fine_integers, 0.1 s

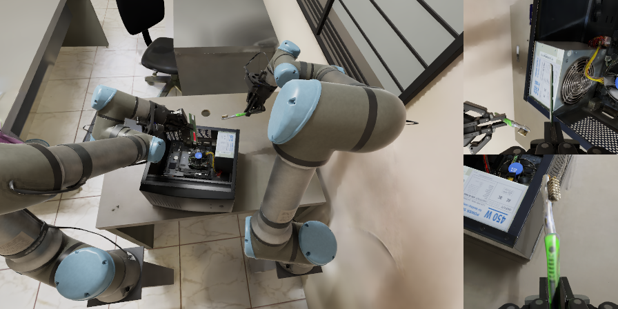R 570 -214 224, -12 41 -90, 98 19 -5, 14. L 464 37 286, 5 -76 -64, -1 65 -76, 3. Camera -59 -13 980, 48 -12 -87, -13 -99 6
56991,-21409,22354,-17612,-21111,-3473,1378,46417,3733,28586,-420,28091,-13033,257

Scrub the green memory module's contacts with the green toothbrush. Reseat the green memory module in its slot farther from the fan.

57822,-25081,21438,-20696,-20147,-2350,0,44809,3822,28473,5952,28430,-10813,26
